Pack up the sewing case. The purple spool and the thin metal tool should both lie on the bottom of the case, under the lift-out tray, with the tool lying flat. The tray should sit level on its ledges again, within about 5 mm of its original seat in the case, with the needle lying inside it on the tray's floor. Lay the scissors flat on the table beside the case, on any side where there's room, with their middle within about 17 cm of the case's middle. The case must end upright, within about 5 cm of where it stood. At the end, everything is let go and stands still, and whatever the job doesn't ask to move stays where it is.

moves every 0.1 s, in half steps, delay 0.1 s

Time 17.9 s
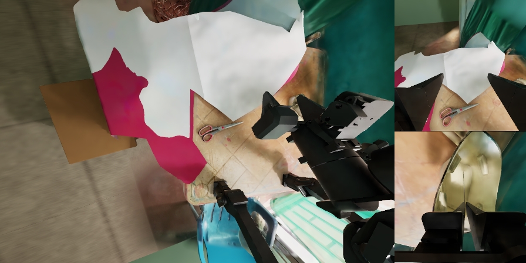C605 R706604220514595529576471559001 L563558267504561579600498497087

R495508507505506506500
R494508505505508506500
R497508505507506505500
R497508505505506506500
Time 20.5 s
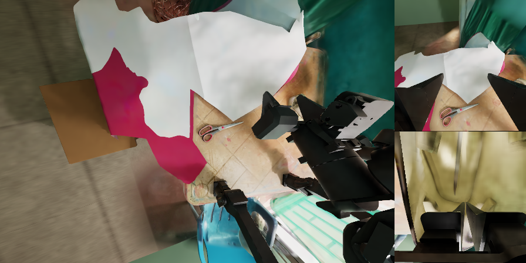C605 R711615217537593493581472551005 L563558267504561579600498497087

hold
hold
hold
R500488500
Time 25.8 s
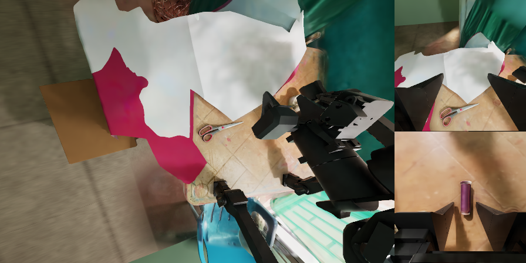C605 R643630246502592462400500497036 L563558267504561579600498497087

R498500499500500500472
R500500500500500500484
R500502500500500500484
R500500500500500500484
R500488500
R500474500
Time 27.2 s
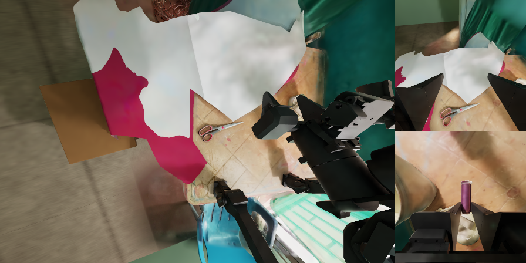C605 R664607247495598480403500525017 L563558267504561579600498497087

R582434502521530498490
R582434502521530498490
R549460501514518498490
R516486499506506499490
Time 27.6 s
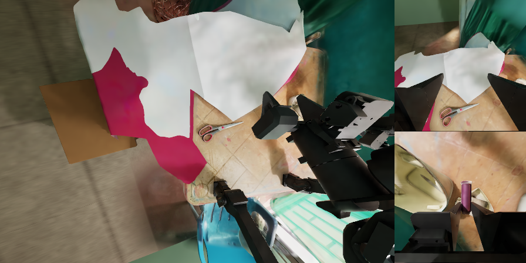C605 R680594247494600495410497544017 L563558267504561579600498497087

hold
hold
hold
hold
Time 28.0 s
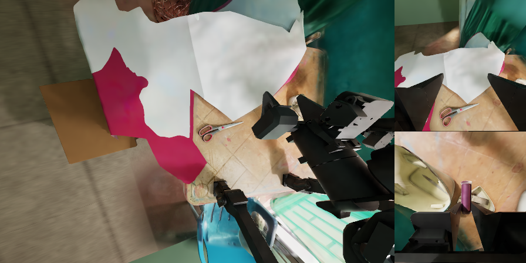C605 R681594247494600496411496545017 L563558267504561579600498497087

hold
R513498495503504500490
R550494482511520495490
R587488461521536491490
R604484444526544484490
R595486440523542485490
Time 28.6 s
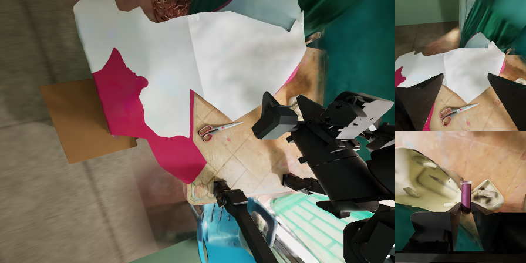C605 R692592242498600507419495559017 L563558267504561579600498497087

R563490457515530489490
R524496480506512495490
R502498497
hold
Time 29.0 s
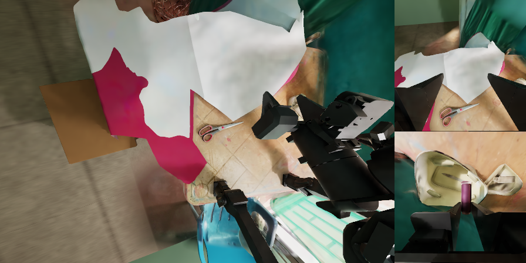C605 R703590234507599515430494571017 L563558267504561579600498497087

hold
hold
R503512502
R506546509
R507588510
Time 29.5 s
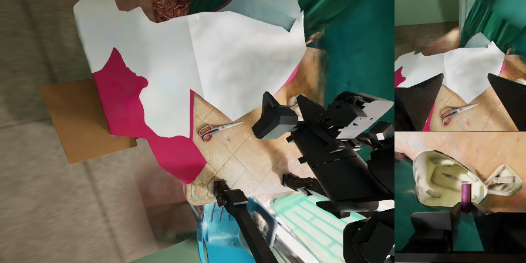C605 R703592235507599515430494571017 L563558267504561579600498497087

R505618506
R500622500
R495604494
R493568493
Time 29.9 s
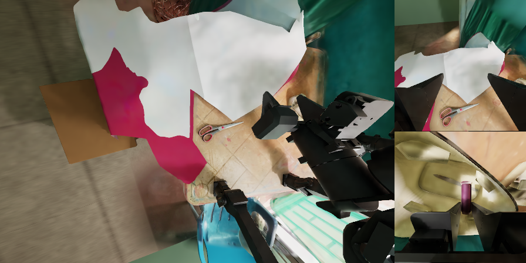C605 R704614235507599515430494571017 L563558267504561579600498497087

R496530495
R500506500
hold
hold
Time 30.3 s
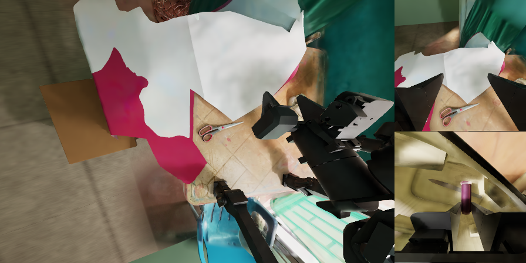C605 R703620235507599515430494571017 L563558267504561579600498497087

hold
hold
R500500500500500500514
R500500500500500500512
R500500500500500500512
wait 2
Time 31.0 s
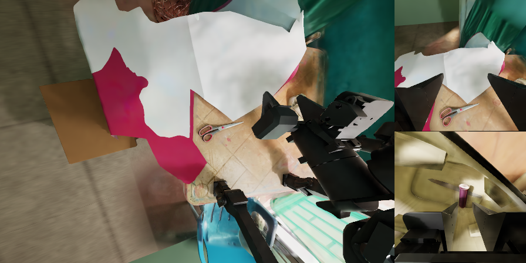C605 R703620235507599515430494571028 L563558267504561579600498497087

hold
hold
R500488500
R500476500
R500450500
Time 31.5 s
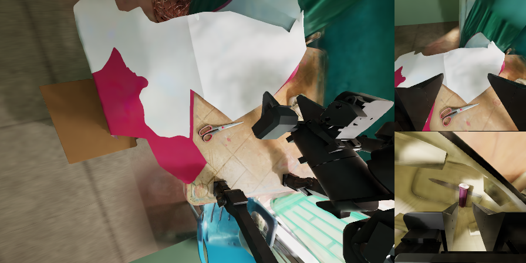C605 R703618235507599515430494571027 L563558267504561579600498497087

R500432500
R495424504
R489426505
R465426522500496503500
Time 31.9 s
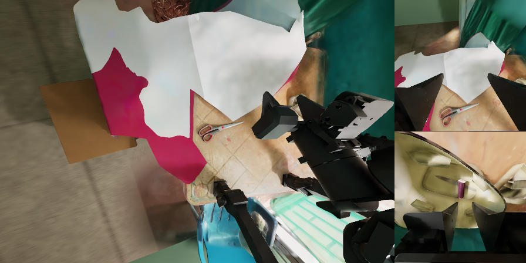C605 R702605235507599515430494571027 L563558267504561579600498497087

R444426534499494504500
R433428543498494506500
R433430543498494506500
R457458526
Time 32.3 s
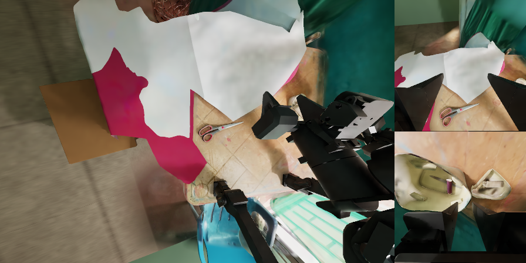C605 R692591242504599515427493568027 L563558267504561579600498497087

R486486510
hold
hold
hold
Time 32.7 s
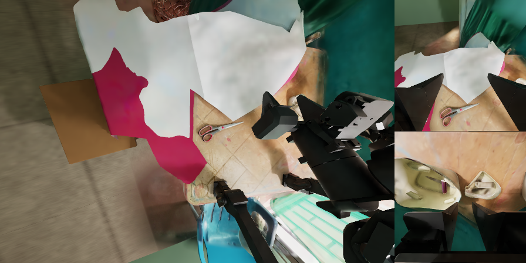C605 R688587244503599515427492568027 L563558267504561579600498497087

hold
R496502502
R481508509
R462516519498498503500
R440522528497496505500
R421530532497494505500
R402534533497492505500
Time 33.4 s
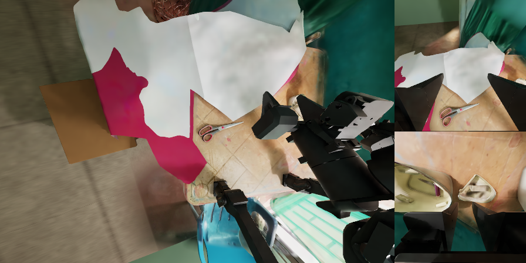C605 R679591249501599513425492566027 L563558267504561579600498497087

R387540530495492504500
R372544521495490504500
R359548507493490503500
R351550492493490503500
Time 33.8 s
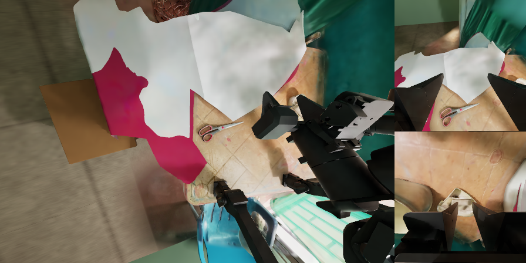C605 R656599254498599510421492561027 L563558267504561579600498497087

R350552476492490501500
R352552463493490500500
R359554446493490500500
R369552433496490499500
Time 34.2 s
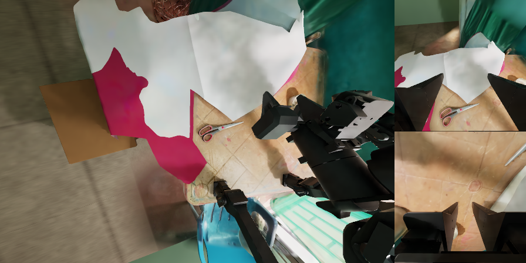C605 R626609249497600505417495555027 L563558267504561579600498497087

R380548424496492499500
R397544421495492497500
R414538421495492497500
R432534427497494498500
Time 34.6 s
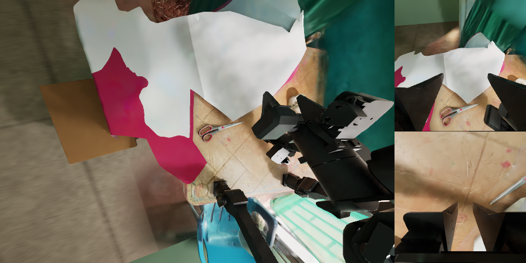C605 R602619234498600501414498550027 L563558267504561579600498497087

R448528436
R465520453500498497500
R480512473
R493506490
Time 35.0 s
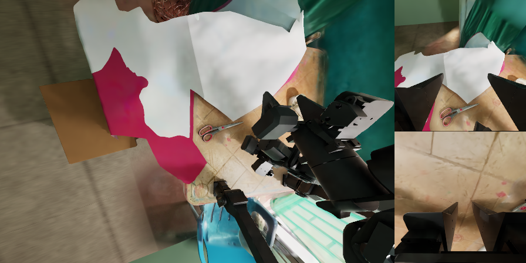C605 R593624222500600500412500548027 L563558267504561579600498497087

hold
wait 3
R502502501
R503504502
R508506503
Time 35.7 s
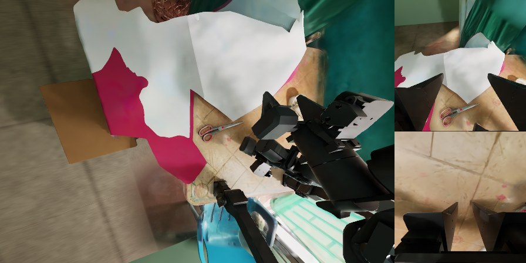C605 R592625222500600501412500548027 L563558267504561579600498497087

R508508503
R505506503
R502504504
R500504503
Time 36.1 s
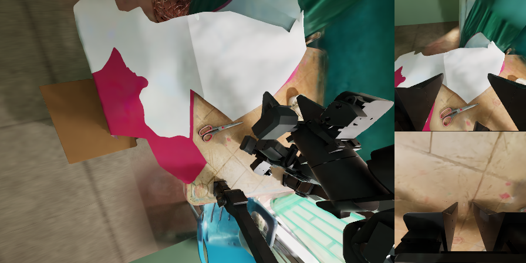C605 R593626222500600501412500548027 L563558267504561579600498497087

R500508500
R501510498
R501508498
R500508500
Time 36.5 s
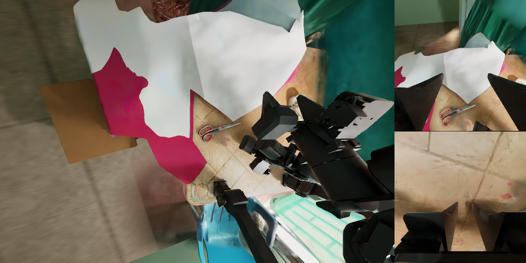C605 R594627223500600501412500548027 L563558267504561579600498497087

R500510500
R500510500
R500508500
R501508498
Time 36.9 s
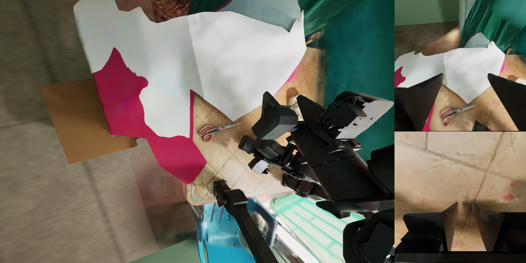C605 R594629223500600501412500548027 L563558267504561579600498497087

R500508500
R500506500
R500508500
R501508498
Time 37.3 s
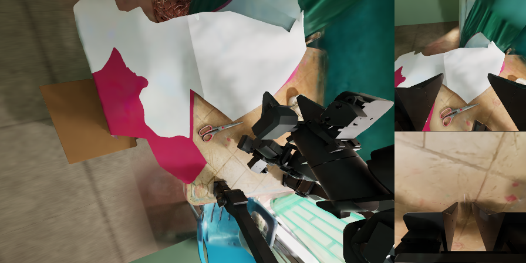C605 R594630223500600501412500548027 L563558267504561579600498497087

R500506500
R500506500
R500508500
R500506500
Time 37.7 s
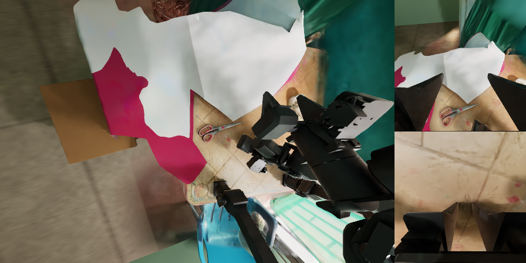C605 R594631223500600501412500548027 L563558267504561579600498497087

R500500500
hold
hold
hold
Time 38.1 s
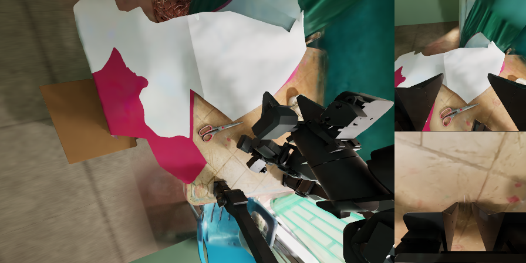C605 R593632223500600501412500548028 L563558267504561579600498497087

R500504500
hold
R501502498500500500473
R501502498500500500473
R503502500500500500485
R499498494
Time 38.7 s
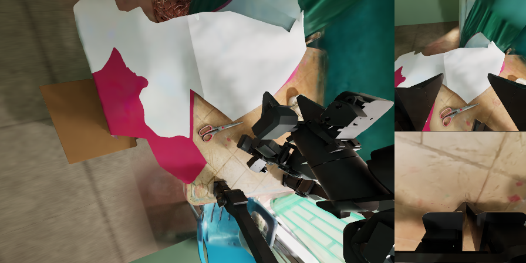C605 R594632223501600501412500548000 L563558267504561579600498497087

R501498496
hold
R498490499
R500480500
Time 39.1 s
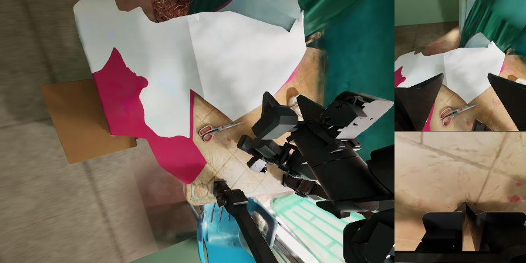C605 R594631223500600501412500548000 L563558267504561579600498497087

R501460498
R501446498
R498462499
R498488499
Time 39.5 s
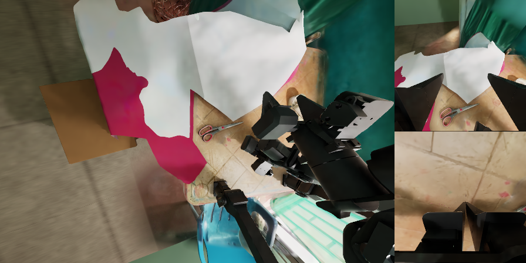C605 R594624223500600501412500548000 L563558267504561579600498497087

R500500500
hold
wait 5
R504498508
R510496527500504500500
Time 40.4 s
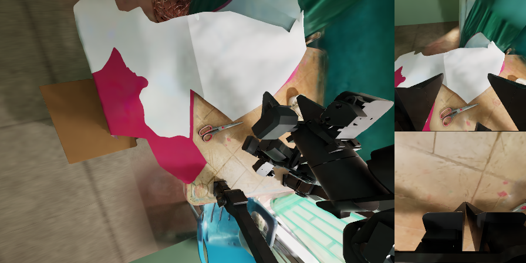C605 R594623223500600501412500548000 L563558267504561579600498497087

R524494556500510500500
R541494584500514500500
R560492605500518500500
R580490619500520500500
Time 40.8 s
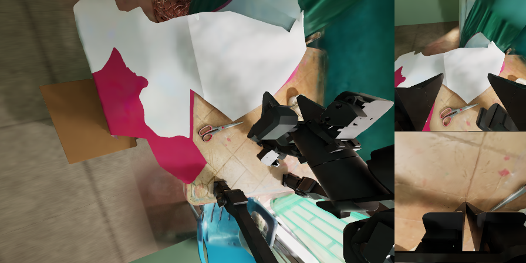C605 R600622235500600501416500555000 L563558267504561579600498497087

R600490621501522498500
R623490620501522498500
R640490613500524500500
R653490600500524500500
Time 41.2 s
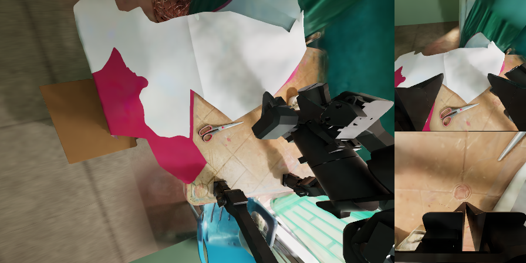C605 R622620259500600501426500567000 L563558267504561579600498497087

R655492582500522500500
R652494562501520498500
R643496544501518498500
R622496529500516500500
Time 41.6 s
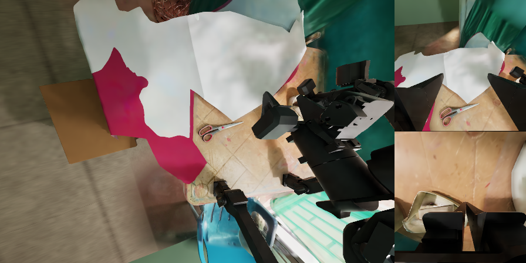C605 R653619274501600501437500578000 L563558267504561579600498497087

R594498516498512499500
R555498510
R520500502
hold
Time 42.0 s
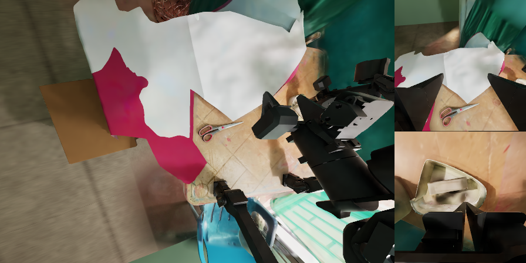C605 R669618277501600500443500582000 L563558267504561579600498497087

hold
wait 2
R499524502
R500566503
R500578503
